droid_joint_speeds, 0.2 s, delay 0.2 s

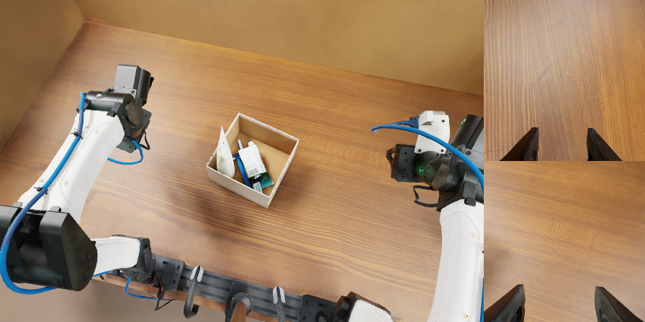R joints -10 73 71 -51 -13 -19, 337 -270 243, 61 13 -79, 22 -98 1, 47. L joints 7 78 63 -57 -24 -73, 281 351 169, 23 43 -87, 97 -13 19, 34. Camera -19 -14 832, 40 11 -91, 25 -97 0

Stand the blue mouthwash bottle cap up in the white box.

[-0.43, 0.27, 0.22, -0.10, -0.25, -0.37, 0.50, 0.00, 0.00, 0.00, 0.00, 0.00, 0.00, 0.64]
